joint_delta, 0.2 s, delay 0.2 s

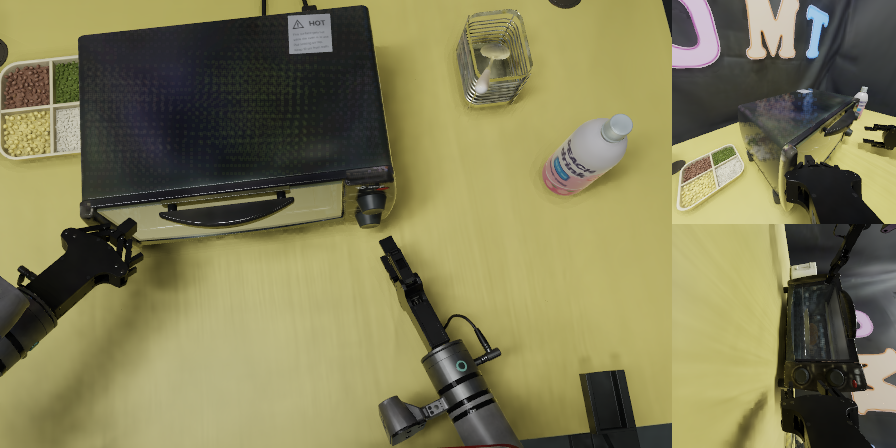R joints -28 119 -146 -79 -146 31 57, 310 -57 80, 91 35 -21, 20 8 98, 50. L joints 17 -98 80 99 84 58 -111, 350 257 162, 70 -54 -47, -61 -79 0, 0. Camera 166 24 869, 24 -2 -97, -7 -100 0

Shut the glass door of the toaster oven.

R520601502621530586458501 L543512473505459529532500
